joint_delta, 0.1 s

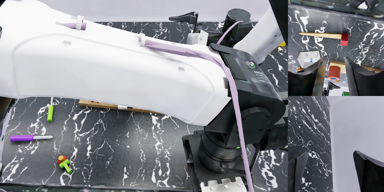R joints 12 136 71 68 -69 -66, 495 -50 106, 14 99 1, 34 -6 94, 90. L joints -82 121 100 -65 -3 89, 101 -110 79, 7 -9 -99, -14 99 -10, 37. Camera -104 -8 483, 67 5 -74, 6 -100 -2

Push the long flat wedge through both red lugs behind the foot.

R500500500500500500501 L495513475486465528499
